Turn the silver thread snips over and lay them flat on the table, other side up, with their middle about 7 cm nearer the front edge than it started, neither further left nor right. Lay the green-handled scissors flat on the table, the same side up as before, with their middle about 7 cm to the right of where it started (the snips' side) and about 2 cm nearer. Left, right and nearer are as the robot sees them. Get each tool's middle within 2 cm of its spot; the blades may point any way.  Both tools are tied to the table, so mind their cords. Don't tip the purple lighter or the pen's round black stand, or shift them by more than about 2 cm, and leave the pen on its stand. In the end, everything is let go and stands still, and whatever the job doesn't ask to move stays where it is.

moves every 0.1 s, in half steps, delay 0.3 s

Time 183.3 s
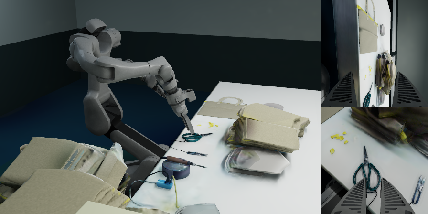C520 R537692675540591510525500403040e435609629 L519668774586538467536408486119e361627817

R482500438500528500500
R485500448500524500500
R482502449500524500500
R483502447500524500500
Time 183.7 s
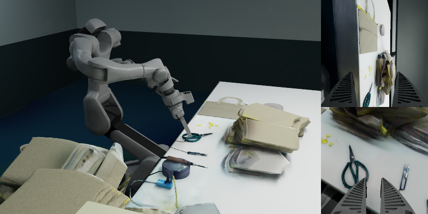C520 R534692663542591502506500400040e429610625 L519668774586538467536408486119e361627817

R482502449500522500500
R487502471500514500500
R490502478500510500496
R490502478500512500500
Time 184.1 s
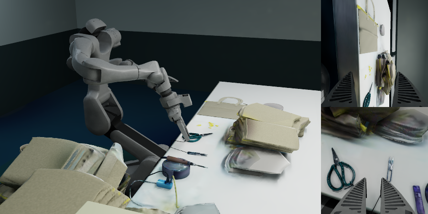C520 R531692652542591495490500401040e424610623 L519668774586538467536408486119e361627817

R489502476500512500500e487484492
R491502482502508499500e489482493
R505484483501506497500
R500492487500506500500
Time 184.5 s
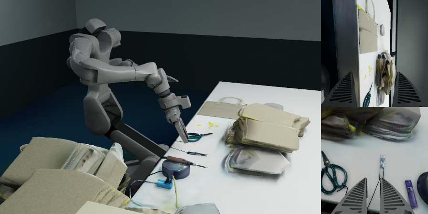C520 R529694648541591492483499402036e421609622 L519668774586538467536408486119e361627817

R496498489500506500500
R497500486500506500500
R496500489500506500500
R494502489e496482495
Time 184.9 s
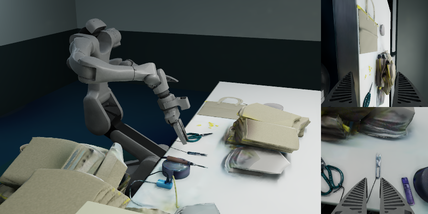C520 R529693644541591491477500403036e419607621 L519668774586538467536408486119e361627817

R494502494e496478495
R510482498
R507490502
R499498504
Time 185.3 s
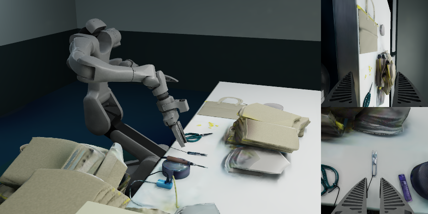C520 R527695642540591489475500403036e418606621 L519668774586538467536408486119e361627817

R499498504
hold
hold
hold
hold
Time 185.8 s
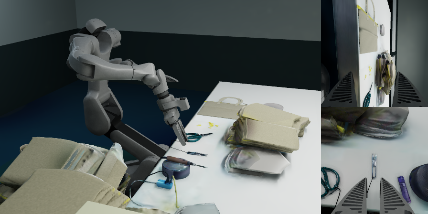C520 R528693642541591489475500403036e419605621 L519668774586538467536408486119e361627817

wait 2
R523514494500502500500
R546526486
R535520490
R525522493
R529526492
R529526492
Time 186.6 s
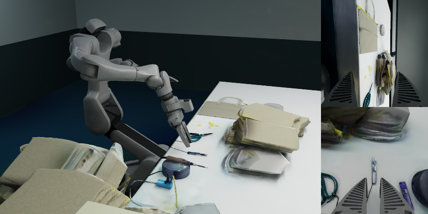C520 R534695641541590489473501404036e423606622 L519668774586538467536408486119e361627817

R516516496
R509518497
R509522497e515496505
R508524497e515494505
